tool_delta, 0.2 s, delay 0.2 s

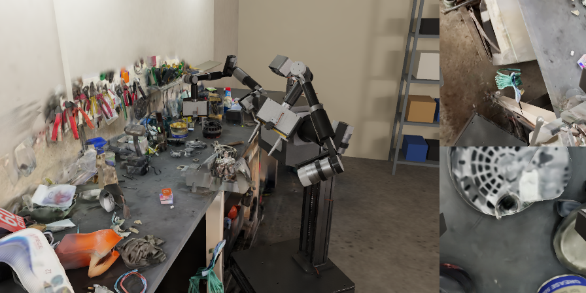R -150 700 2237, 0 100 -9, -99 -1 -12, 82. L 149 480 1320, -54 82 -19, -74 -35 57, 82. Camera 805, 0 34 94, 100 0 0

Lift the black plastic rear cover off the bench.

R490495518503499490500 L500500500500500500500
